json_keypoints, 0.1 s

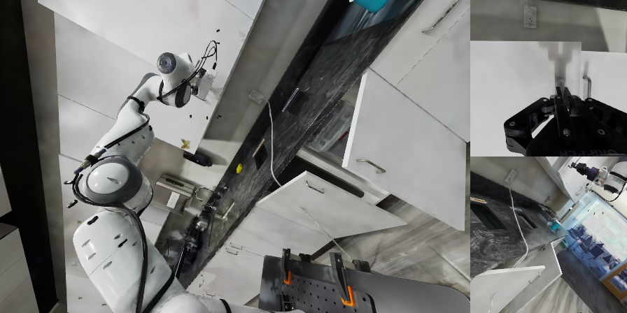R 872 80 553, 79 57 -25, -58 81 1, 9. Camera 132 -454 406, 57 79 -21, 24 -40 -89
{"arm": {"points": [777.1, 12.1, 582.3, 880.0, 68.1, 552.3, 863.1, 91.9, 552.8]}}

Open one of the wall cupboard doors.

{"arm": {"points": [737.9, -31.2, 590.6, 837.4, 28.8, 558.8, 825.6, 44.9, 558.8]}}
